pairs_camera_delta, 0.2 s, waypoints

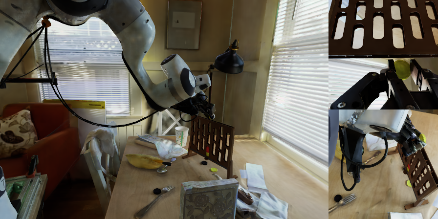R 211 27 858, 58 61 54, -55 -20 81, 29. Camera 488, 2 -97 -23

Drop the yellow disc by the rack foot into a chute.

position x=-1 y=+2 z=-1 rotation rx=-0.1 ry=+0.1 rz=+0.1 grip=-29
